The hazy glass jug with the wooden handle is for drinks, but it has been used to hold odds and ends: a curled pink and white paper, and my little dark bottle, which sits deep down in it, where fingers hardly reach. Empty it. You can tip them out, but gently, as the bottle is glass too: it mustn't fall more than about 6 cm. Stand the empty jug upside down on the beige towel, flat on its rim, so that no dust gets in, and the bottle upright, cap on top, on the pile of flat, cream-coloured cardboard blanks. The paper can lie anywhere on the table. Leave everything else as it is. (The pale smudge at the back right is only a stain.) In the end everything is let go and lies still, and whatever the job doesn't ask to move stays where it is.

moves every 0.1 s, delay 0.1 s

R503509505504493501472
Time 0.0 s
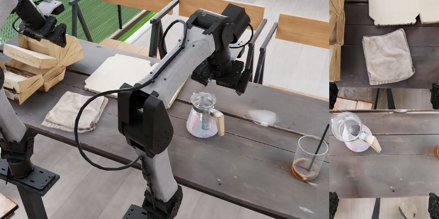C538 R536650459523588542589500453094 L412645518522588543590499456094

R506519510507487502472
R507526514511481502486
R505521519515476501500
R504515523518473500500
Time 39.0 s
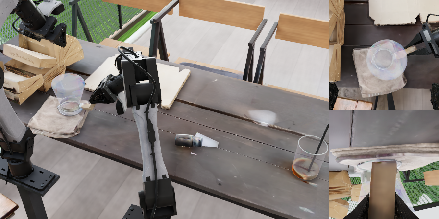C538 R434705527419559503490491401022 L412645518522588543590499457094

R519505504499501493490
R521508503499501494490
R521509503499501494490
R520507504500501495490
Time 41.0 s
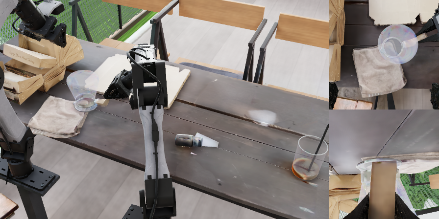C538 R446706532423563505486491401022 L412645518522588543590499457094

R502502498
R501502498
R501501498
hold
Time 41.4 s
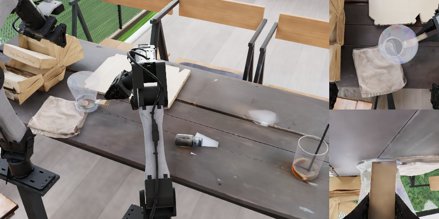C538 R447707532423564505486491401022 L412645518522588543590499457094

hold
hold
R500498500
R499497500
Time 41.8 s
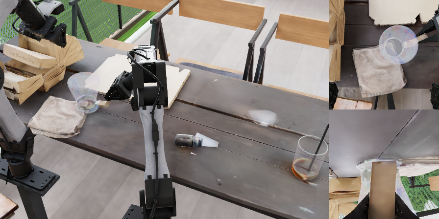C538 R447708531423564504486490401022 L412645518522588543590499457094

R499497500
R499497500
R499497501
R499496501
R499496501
R500484498
R500472496
R501460493
R501449491
R505441492503501500490
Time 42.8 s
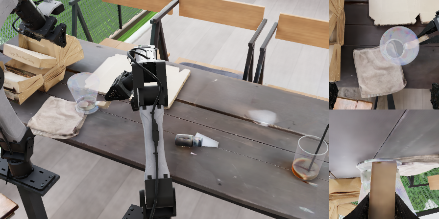C538 R447705529423564502486487402022 L412645518522588543590499457094

R509437493504502501490
R521442493504505501490
R533450494503507501490
R527465495502506501490
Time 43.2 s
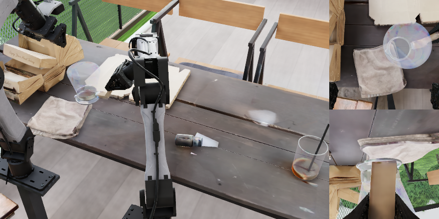C538 R452691528424564507483490402022 L412645518522588543590499457094

R531478497500507501490
R532487498499507501490
R526490498499506501490
R529487500501506501490 L499515502497500501500
